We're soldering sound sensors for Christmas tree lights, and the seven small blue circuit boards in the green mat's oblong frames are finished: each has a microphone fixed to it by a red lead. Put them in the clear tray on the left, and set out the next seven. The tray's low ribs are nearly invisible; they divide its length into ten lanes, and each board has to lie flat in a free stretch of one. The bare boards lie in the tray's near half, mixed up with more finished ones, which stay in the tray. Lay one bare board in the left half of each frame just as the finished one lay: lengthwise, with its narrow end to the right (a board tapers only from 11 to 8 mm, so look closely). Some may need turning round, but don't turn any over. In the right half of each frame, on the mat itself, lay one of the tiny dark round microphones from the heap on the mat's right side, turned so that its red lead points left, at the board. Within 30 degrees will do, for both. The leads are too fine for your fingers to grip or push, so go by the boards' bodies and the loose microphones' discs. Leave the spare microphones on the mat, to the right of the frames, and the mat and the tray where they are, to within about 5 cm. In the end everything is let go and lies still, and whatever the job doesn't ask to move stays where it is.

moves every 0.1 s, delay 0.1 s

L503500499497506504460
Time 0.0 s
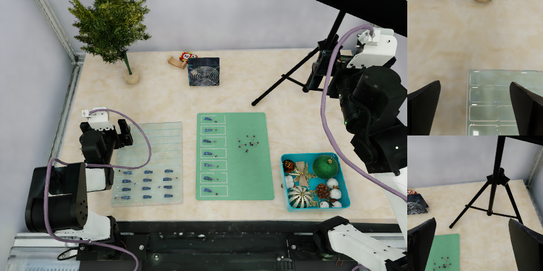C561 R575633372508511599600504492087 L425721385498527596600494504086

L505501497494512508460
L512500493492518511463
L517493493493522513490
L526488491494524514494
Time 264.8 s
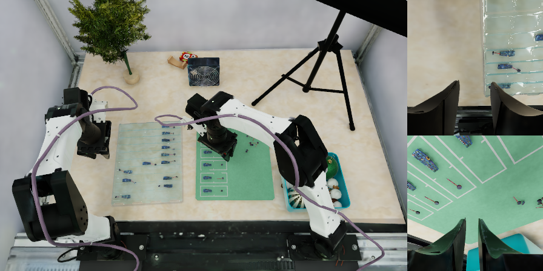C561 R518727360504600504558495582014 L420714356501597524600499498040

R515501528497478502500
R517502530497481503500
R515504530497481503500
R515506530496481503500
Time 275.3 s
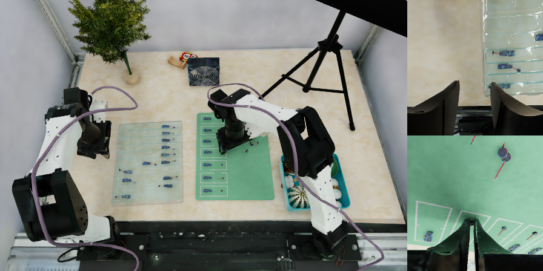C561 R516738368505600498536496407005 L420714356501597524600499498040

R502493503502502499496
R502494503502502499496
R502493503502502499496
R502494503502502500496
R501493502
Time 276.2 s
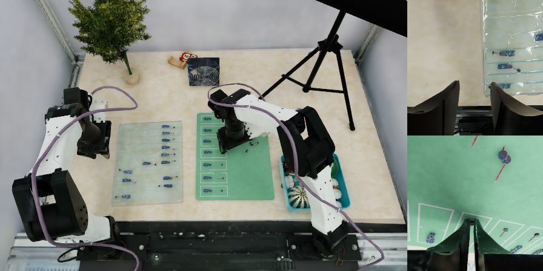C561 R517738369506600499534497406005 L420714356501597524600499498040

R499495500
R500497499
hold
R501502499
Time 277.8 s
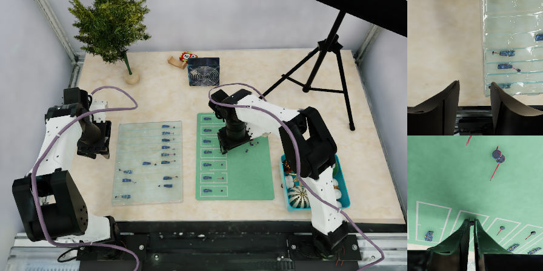C561 R517737368506600499534497406005 L420714356501597524600499498040

R497504502
R497503502501500501514
R497503502501500501510
R497503502501500500508
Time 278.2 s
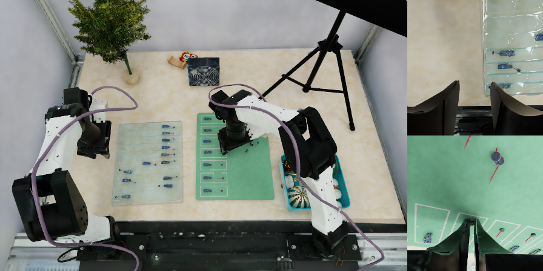C561 R517738368506600499534497406010 L420714356501597524600499498040

R498503502
R499502501
R499502500
R499496501
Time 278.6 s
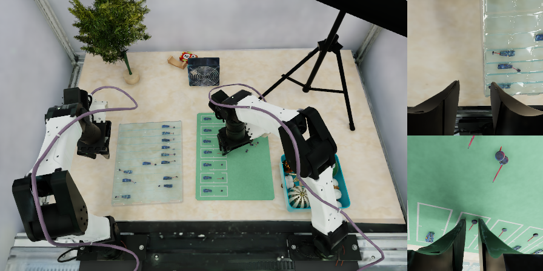C561 R517738369506600500534498406014 L420714356501597524600499498040

R498489501501500500500
R498480501
R498470501
R498470502500476500500
R498474503499453500500
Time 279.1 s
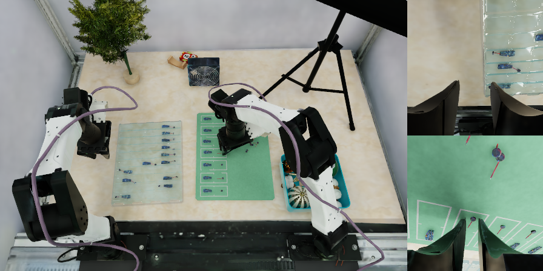C561 R517736369506600499534497406014 L420714356501597524600499498040

R499482501498432500500
R502492498496420497500
R512497499496432496500
R519494502497446496500
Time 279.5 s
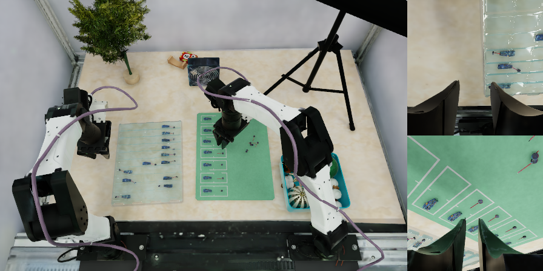C561 R515730371504600503577499436014 L420714356501597524600499498040

R530490511498462498500
R536488521500472500500
R543489529501478501500
R533491524501484501500
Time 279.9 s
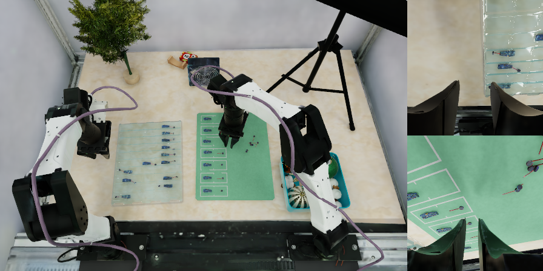C561 R523730373505600502594496467014 L420714356501597524600499498040

R529491523501484502500
R527492523502484502500
R528493525502483503500
R526495523501486502500
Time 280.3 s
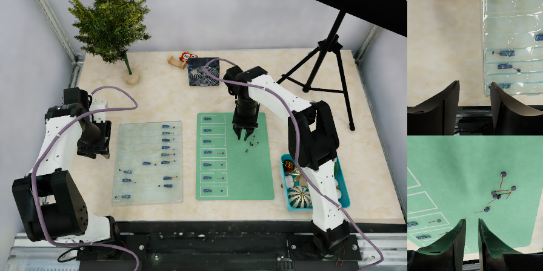C561 R533729378505600502597495478014 L420714356501597524600499498040

R524495522501484503500
R517495518501482503500
R510498512500483503500
R504504508500487503500
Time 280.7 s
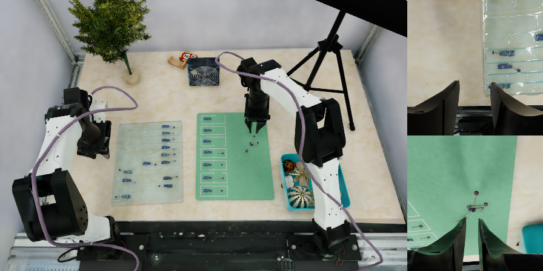C561 R542728384504600504599496488014 L420714356501597524600499498040

R500508506500491503500
R498511505500494503500
R498514504500496502500
R498516502499496502500
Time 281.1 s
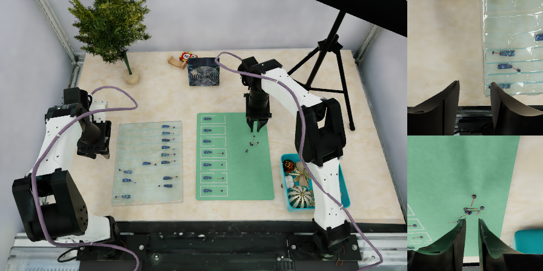C561 R542728385503600505600497495014 L420714356501597524600499498040

R499517502498497502500
R499517503499497502500
R499514502499497502500
R499511501499497502500
